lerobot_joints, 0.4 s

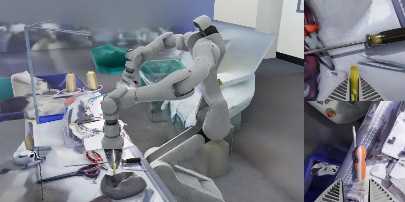R joints -55 -88 -30 -139 -26 -15 74, 281 -313 119, 30 -8 -95, 75 64 18, 46. L joints -1 66 93 -102 -4 28 -68, 330 290 38, -3 -9 -100, -99 12 2, 13. Base. Camera 340 1676 871, -13 -93 -34, -99 14 0
{"right_j1.pos": -55.4, "right_j2.pos": -88.4, "right_j3.pos": -29.9, "right_j4.pos": -139.4, "right_j5.pos": -25.7, "right_j6.pos": -15.1, "right_j7.pos": 74.0, "right_grip.pos": 38, "left_j1.pos": -1.0, "left_j2.pos": 65.9, "left_j3.pos": 92.5, "left_j4.pos": -102.4, "left_j5.pos": -3.8, "left_j6.pos": 28.3, "left_j7.pos": -67.8, "left_grip.pos": 10, "forward.pos": 0.0, "left.pos": 0.0, "turn_left.pos": 0.0}

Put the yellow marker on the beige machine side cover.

{"right_j1.pos": -55.4, "right_j2.pos": -88.4, "right_j3.pos": -29.9, "right_j4.pos": -139.4, "right_j5.pos": -25.7, "right_j6.pos": -15.1, "right_j7.pos": 74.0, "right_grip.pos": 38, "left_j1.pos": -10.1, "left_j2.pos": 59.3, "left_j3.pos": 92.9, "left_j4.pos": -104.6, "left_j5.pos": -18.0, "left_j6.pos": 57.2, "left_j7.pos": -70.1, "left_grip.pos": 0, "forward.pos": -0.1, "left.pos": -0.1, "turn_left.pos": 0.0}
